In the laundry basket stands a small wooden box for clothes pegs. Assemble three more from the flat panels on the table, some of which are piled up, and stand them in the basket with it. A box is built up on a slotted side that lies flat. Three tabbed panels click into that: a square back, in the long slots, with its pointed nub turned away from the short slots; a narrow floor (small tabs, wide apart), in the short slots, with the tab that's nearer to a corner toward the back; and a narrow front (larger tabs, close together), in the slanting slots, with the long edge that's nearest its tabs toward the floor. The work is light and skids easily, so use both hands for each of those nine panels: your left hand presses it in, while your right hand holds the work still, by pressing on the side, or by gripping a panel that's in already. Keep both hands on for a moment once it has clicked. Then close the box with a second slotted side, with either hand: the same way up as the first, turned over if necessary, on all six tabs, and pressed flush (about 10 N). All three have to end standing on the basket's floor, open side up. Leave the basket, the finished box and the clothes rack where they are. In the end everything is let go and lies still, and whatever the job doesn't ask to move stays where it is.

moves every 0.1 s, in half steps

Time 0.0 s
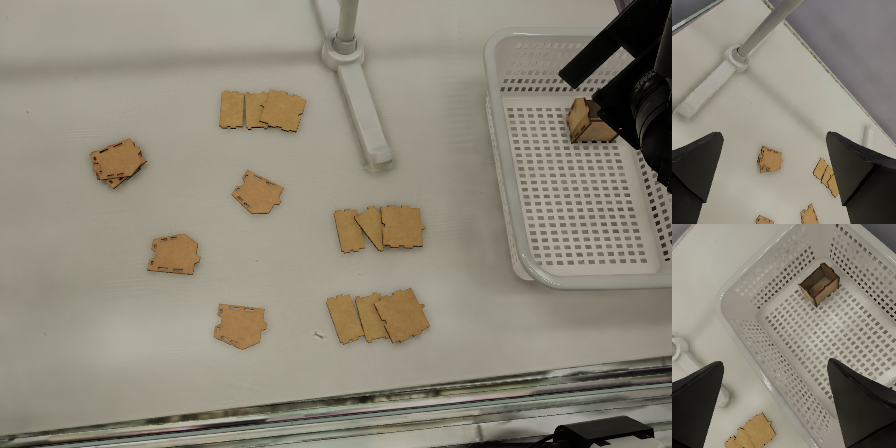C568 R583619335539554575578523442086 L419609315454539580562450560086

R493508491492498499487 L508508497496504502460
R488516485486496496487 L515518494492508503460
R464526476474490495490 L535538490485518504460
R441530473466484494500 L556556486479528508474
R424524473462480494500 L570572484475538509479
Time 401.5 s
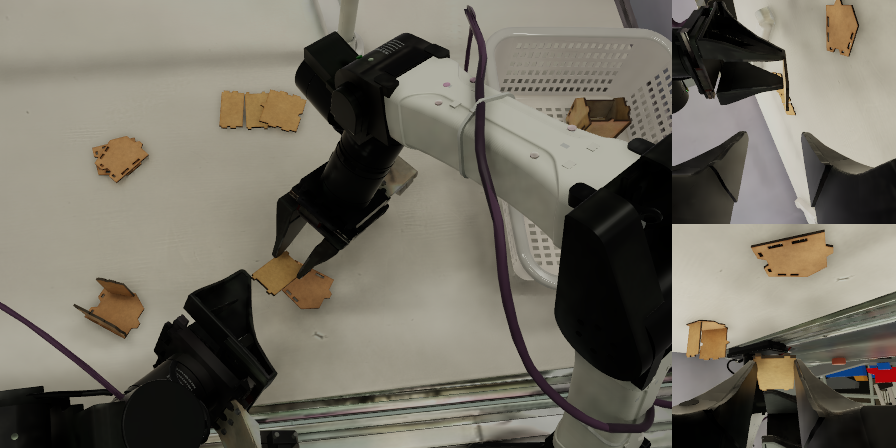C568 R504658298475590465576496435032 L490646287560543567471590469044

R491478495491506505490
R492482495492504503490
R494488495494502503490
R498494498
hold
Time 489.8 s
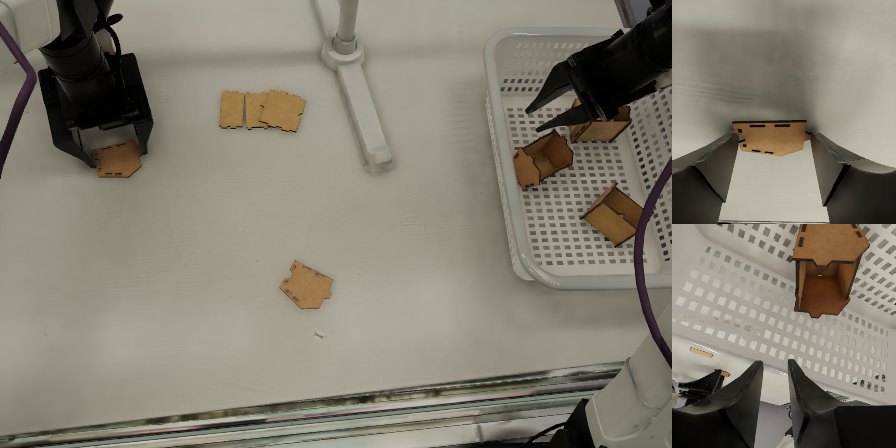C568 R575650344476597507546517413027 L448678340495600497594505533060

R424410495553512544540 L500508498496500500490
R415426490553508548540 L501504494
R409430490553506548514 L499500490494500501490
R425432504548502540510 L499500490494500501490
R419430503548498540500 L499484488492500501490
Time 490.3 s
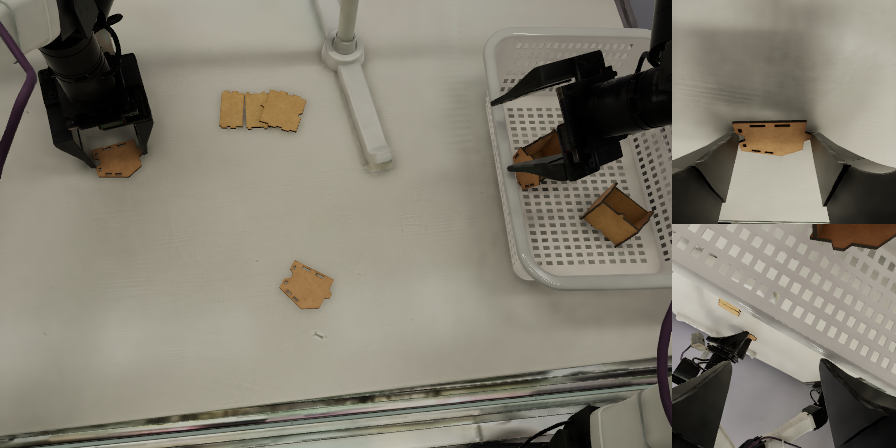C568 R563647336457587524534540415073 L448678340495600497594505533060

R413428500548496542500 L500468484490500501490
R424436495542496535500 L500464484490500501490
R419428489544494539500 L507444495501502494490
R417418491548492542500 L515426506509502489490
R428424492542492537500 L517422512513502487490
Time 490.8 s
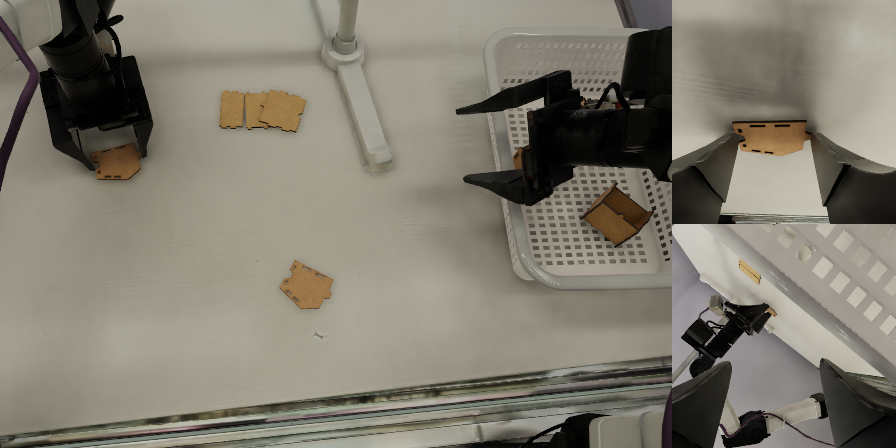C568 R551646332442573535525558422074 L448678339495600494594507533060

R423420487544488537500 L530408517525504479490
R421412489548486540500 L540394521536508470490
R431420486544486535500 L538394520536508470490
R426416480544482537500 L543398513540510466490
R420414475546478539500 L545408507540512462490
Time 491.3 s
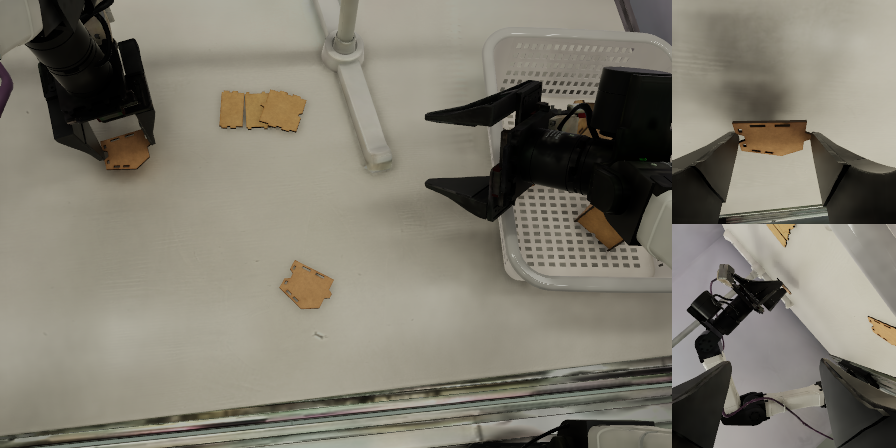C568 R539642328429556543517573434074 L453670339506600503595493532060

R427426472538478534500 L538426498534510468490
R422428461538474536500 L542420501538512464490
R419428455536472536500 L547412509545514461490
R430434460535474532500 L541416509540514466490
R429440454531472532500 L543410509544516463490
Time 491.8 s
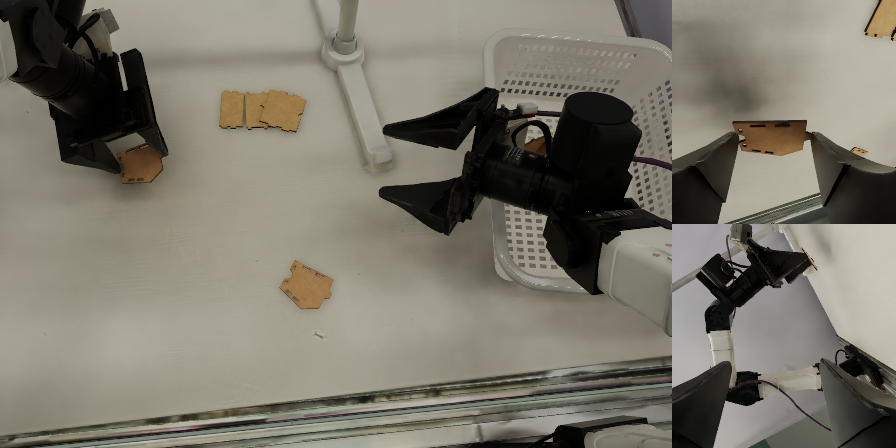C568 R525637321415533541510586451074 L459666334525596515593472524060

R425448451529468531500 L547408511549518461490
R436454459527472525500 L542418505542516464490
R440456461526472523500 L546410503546518463490
R447454468526476521500 L551404508551520459490
R455458473524480517500 L557404498555526456490
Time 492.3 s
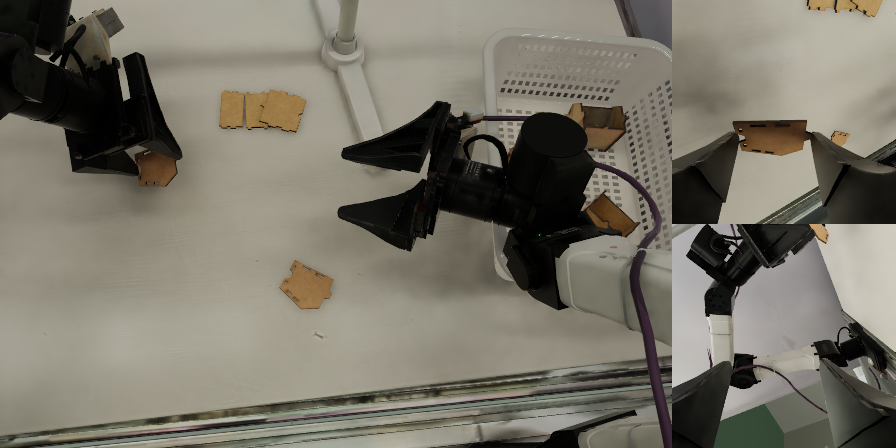C568 R514637314407522529508590456074 L465661330542587527588453512060

R464468476519482512500 L561396497559528454490
R481464486517490510500 L563392499563532455490
R491462491515492508500 L565390497565534455490
R493462493515494508500 L567390495567536457490
R493464493513494508500 L567390491567538457490
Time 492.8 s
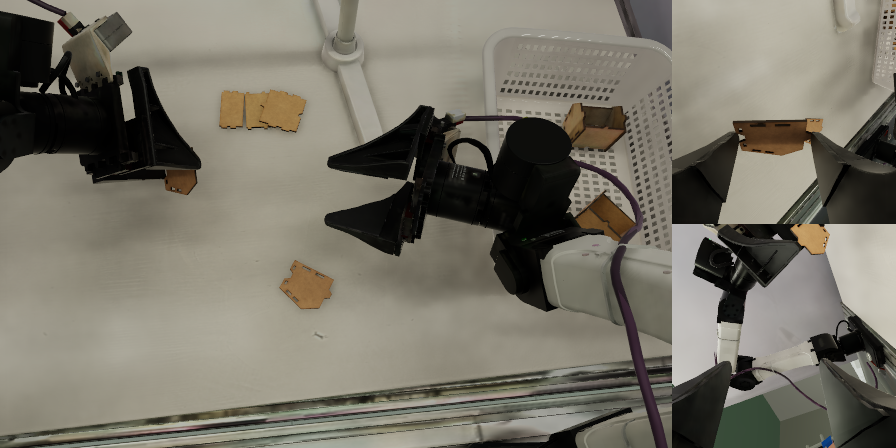C568 R512637312406520526508590458074 L472655325561570537577437491060

R493466493513494508500 L566390487567538459490
R493466493513494508500 L564388487569538459490
R493468493511496505500 L562388483569540461490
R494474497509496505500 L563388481570540464490
R498478500508498503500 L561388479570540466490
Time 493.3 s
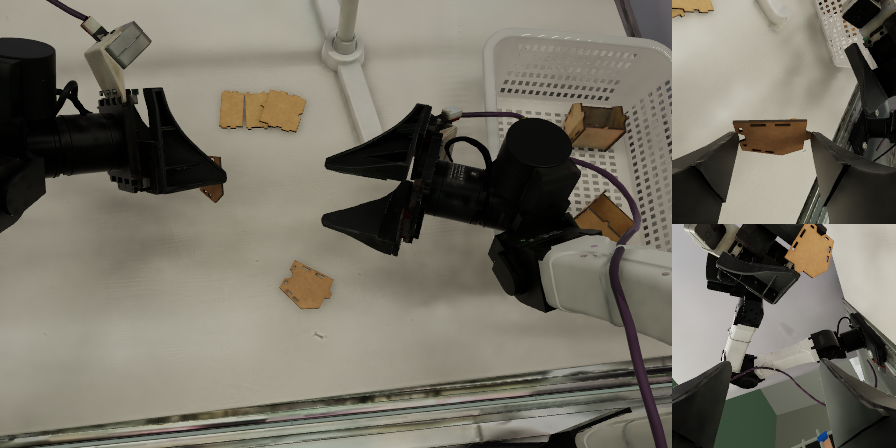C568 R511635311405517524507592461074 L482649320581545539558430458060

R500480502508500503500 L559390474570542466490
R500484504 L558390470570542468490
R500488504 L556392468570542470490
R499494506 L554398466568542471490
R500500504 L550408463563540475490
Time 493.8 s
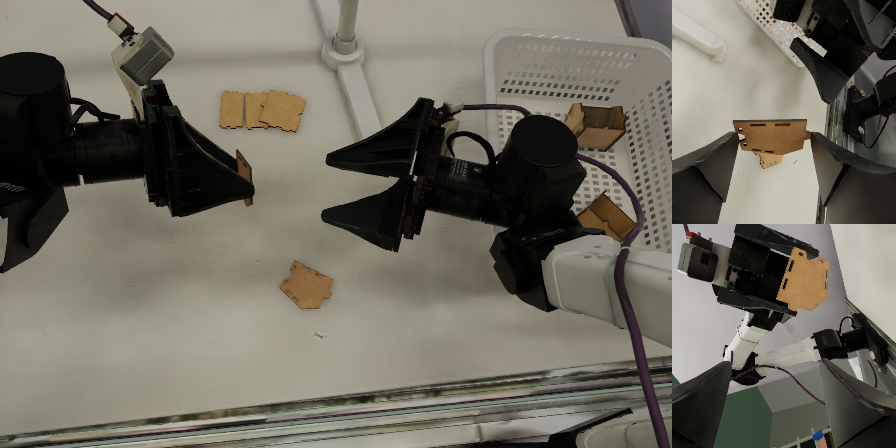C568 R511633311404515524506593464074 L492640315593521530537441428060

L535424472551532480490
L529436473544528485490
R502504502 L525444477542524487490
R502504502 L525448477540524488490
L523452478535520490490
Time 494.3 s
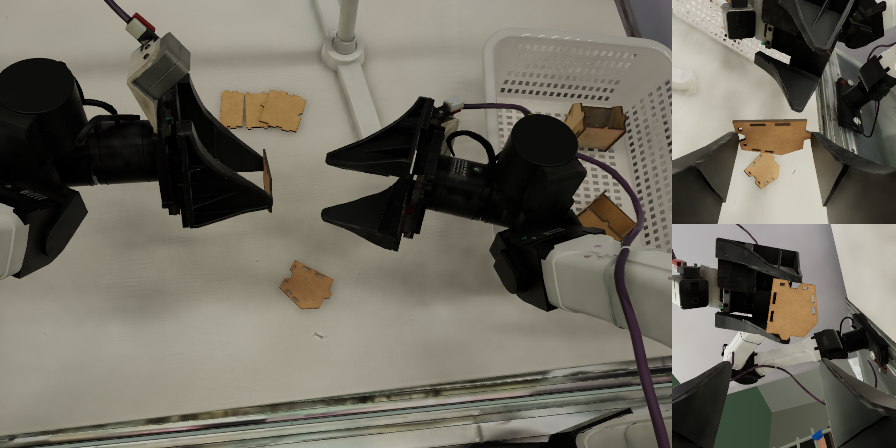C568 R511633311404515524506593464074 L497636311598510519522452415060

L518456482533518492490
L518454484531516491490
L518456486529516491490
L515458488527514493490
L513458491525512493490
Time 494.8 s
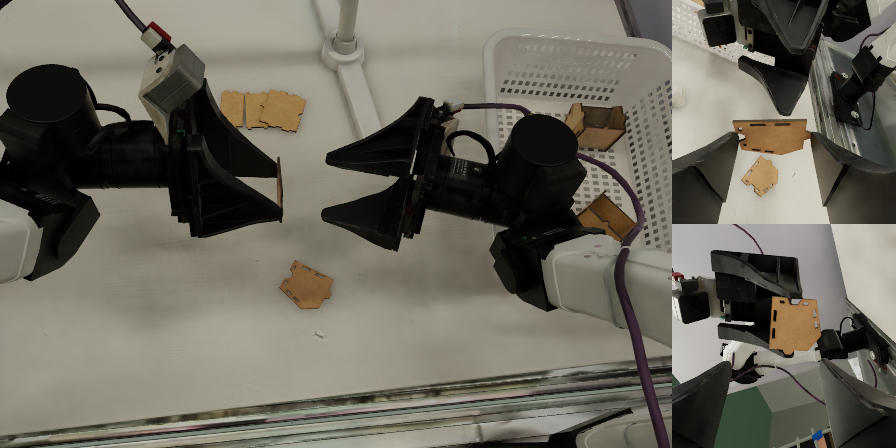C568 R511633311404515524506593464074 L500635309599507513515458411060

L511456495525510493490
L508456497523508493490
L506456499521508494490
L504456500519506494490
L504456500519506494490
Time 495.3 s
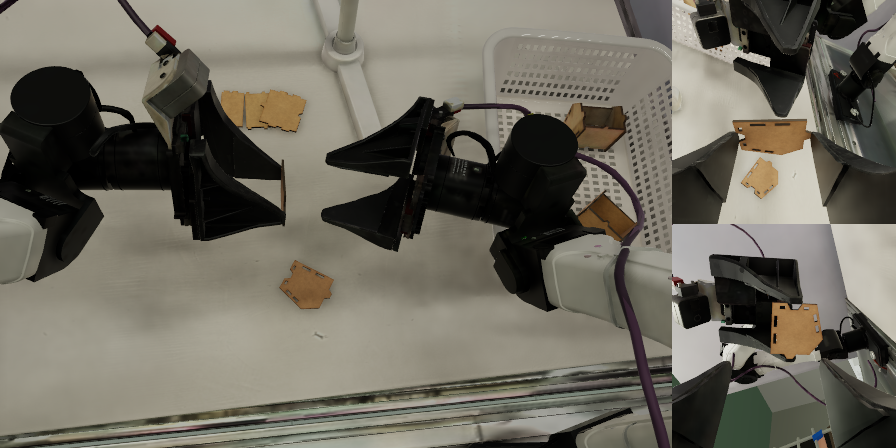C568 R511633311404515524506593464074 L501635308599507511513460409060

L504456502519506494490
L504458502517504494490
L502464500515504496490
L500474498510502497490
L500482496506500497490
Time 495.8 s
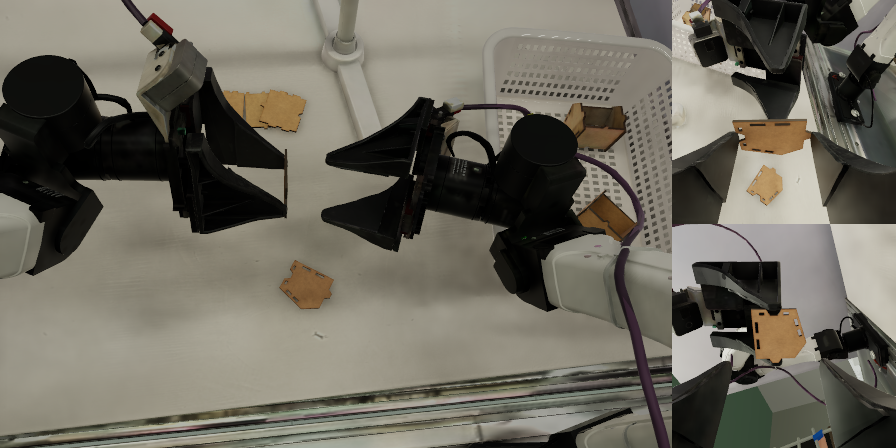C568 R511633311404515524506593464074 L501631309600504509510466406060

L500492498
L500500500
L498506502
L498508502
L498506502
L498506502
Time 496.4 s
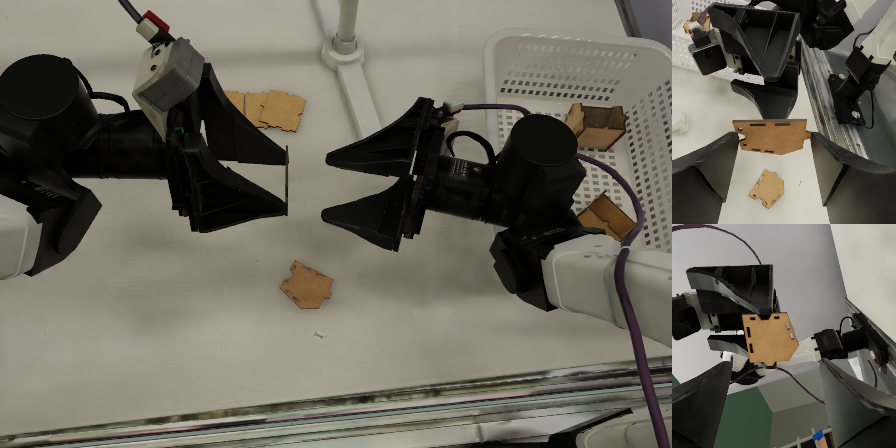C568 R511633311404515524506593464074 L501629309600502509509469405060

L498508502
L498508502
L498508502
L498508502
R496500502 L498508500
R494498503500502500500 L498508500
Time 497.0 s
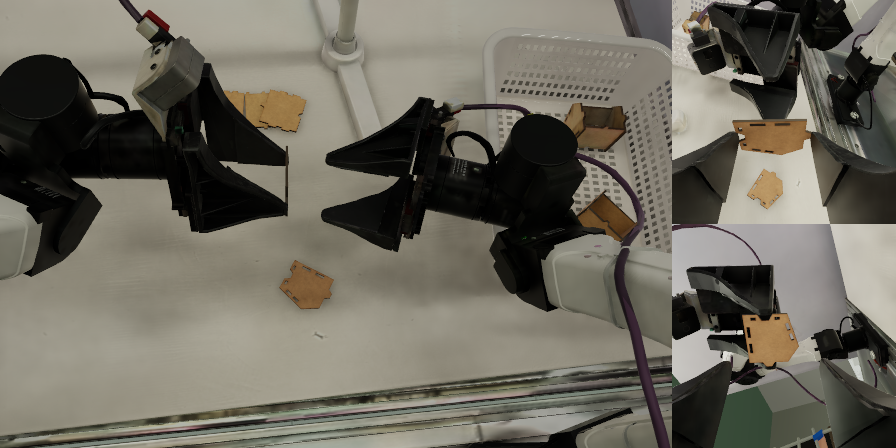C568 R511633311404515524506593464074 L501629308600502509509468406060

R483496504 L498506500
R473494503500506500500 L500506500
R464492500
R462490502502502500500
R467488504
